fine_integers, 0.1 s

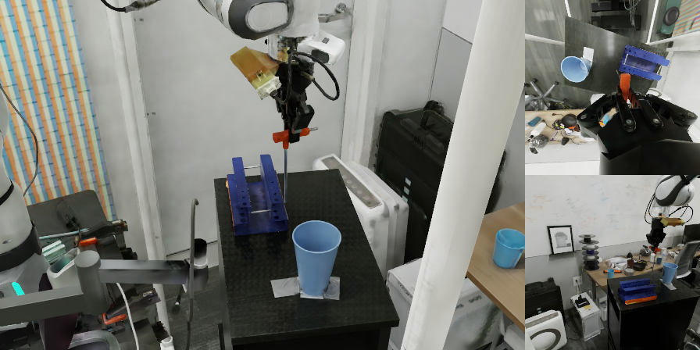R 554 2 264, 0 0 -100, 1 100 0, 18. Camera 113 -890 884, 32 75 -59, 92 -40 -1
55408,237,26444,-159,-31399,37,1833

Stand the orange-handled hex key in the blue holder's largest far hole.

55834,203,26451,-146,-31363,35,21
